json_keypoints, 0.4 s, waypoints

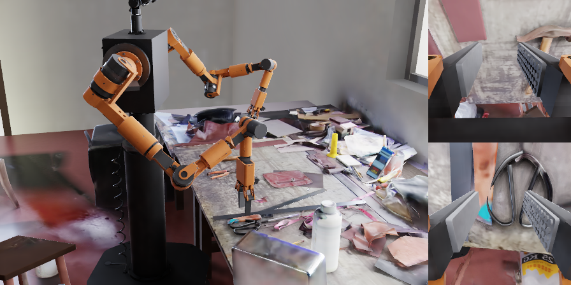R 425 -213 69, 1 1 -100, 45 -89 0, 46. L 408 542 144, -33 -10 -94, 31 -95 -1, 37. Camera 474 -1776 895, -10 93 -34, 99 10 0
{"right": {"points": [423.8, -213.6, 189.1, 409.8, -183.6, 69.1, 439.4, -242.5, 69.0]}, "left": {"points": [447.4, 553.8, 257.2, 416.9, 514.6, 144.3, 399.4, 569.1, 144.6]}}

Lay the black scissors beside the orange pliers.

{"right": {"points": [432.4, -242.0, 178.2, 418.9, -211.0, 58.3, 448.6, -270.9, 58.1]}, "left": {"points": [447.4, 554.0, 257.2, 417.2, 514.0, 144.2, 399.2, 570.1, 144.6]}}
